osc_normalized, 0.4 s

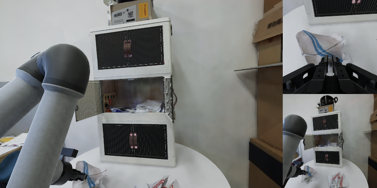R 443 77 109, 77 5 -64, 6 -100 0, 9. Camera 30 -384 487, 92 38 -8, 38 -92 -5

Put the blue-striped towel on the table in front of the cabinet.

[0.000, -0.002, 0.003, 0.001, 0.004, 0.000, 0.99]
